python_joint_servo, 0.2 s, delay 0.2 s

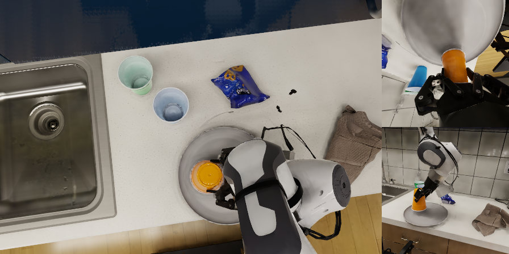R joints 1 12 -17 -141 58 134 -142, 455 -34 94, 15 54 -83, -96 27 1, 69. Camera 441 23 907, 18 -3 -98, -14 -99 0
arm.servo_j([0.012, 0.203, -0.302, -2.469, 1.016, 2.346, -2.472])
arm.gripper.move(0.069)

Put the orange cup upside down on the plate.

arm.servo_j([0.011, 0.267, -0.294, -2.455, 1.066, 2.362, -2.534])
